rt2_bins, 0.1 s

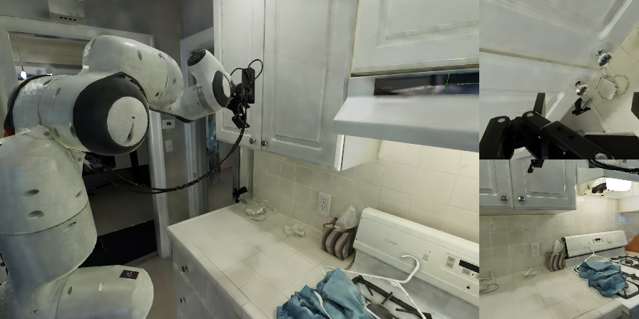R 668 227 615, 82 17 -55, -45 -42 -79, 83. Camera -34 -443 698, 68 69 -26, 71 -70 0

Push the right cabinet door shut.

0 128 128 128 128 128 128 0
